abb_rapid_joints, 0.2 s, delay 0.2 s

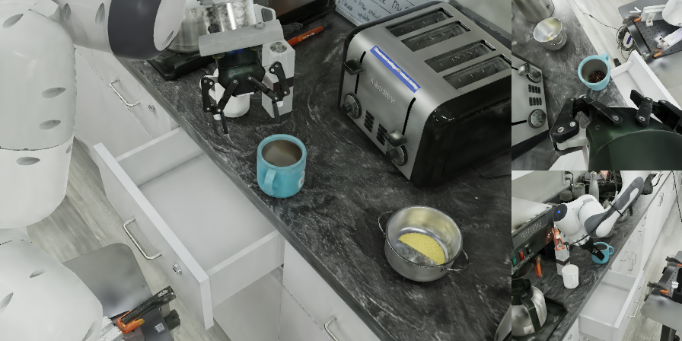R joints 27 26 17 -106 -28 100 -15, 439 274 89, -6 -58 -81, -95 29 -13, 88. Camera 79 -459 888, 30 60 -74, 89 -45 0
MoveAbsJ [27.3,25.5,16.9,-105.8,-28.0,100.1,-15.0], vmax, fine, tool0;
g_MoveTo 88.4;

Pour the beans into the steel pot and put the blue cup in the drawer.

MoveAbsJ [25.4,31.4,15.5,-94.9,-24.9,91.7,-20.9], vmax, fine, tool0;
g_MoveTo 88.0;
